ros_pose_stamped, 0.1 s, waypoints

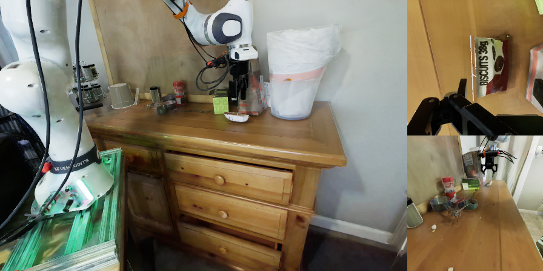R 589 107 85, 1 1 -100, 76 65 1, 80. Camera 215 -591 352, 25 85 -46, 94 -33 -9
pose: {position: {x: 0.5891, y: 0.1070, z: 0.0849}, orientation: {x: 0.420, y: 0.907, z: 0.005, w: 0.003}}
gripper: {position: 0.0798}

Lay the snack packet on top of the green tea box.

pose: {position: {x: 0.5888, y: 0.1016, z: 0.0669}, orientation: {x: 0.420, y: 0.907, z: 0.009, w: 0.005}}
gripper: {position: 0.0788}
